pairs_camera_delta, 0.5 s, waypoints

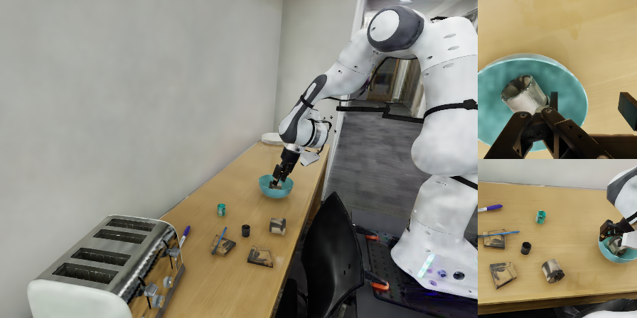R 177 102 1111, -29 87 41, -61 16 -77, 68. Camera 607, 2 -93 -37

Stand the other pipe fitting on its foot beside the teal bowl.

position x=+5 y=-35 z=+78 rotation rx=+14.4 ry=-27.1 rz=-2.9 grip=+1
